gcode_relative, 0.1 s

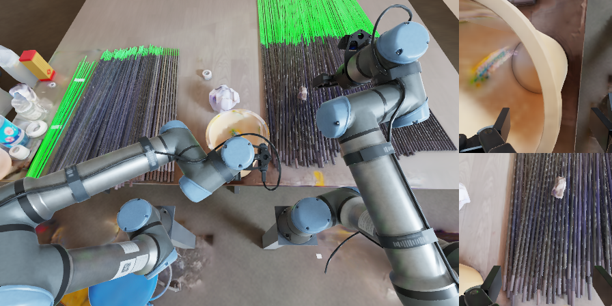R 369 -360 1250, 49 3 -87, 1 -100 -2, 88. L 187 -51 1071, 37 0 -93, -93 0 -37, 78. Camera -155 -43 1789, 46 2 -89, 1 -100 -2

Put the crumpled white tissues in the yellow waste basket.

T2 G91 G1 X-2.4 Y2.2 Z15.0 A-0.5 B0.4 C0.1 S87.3
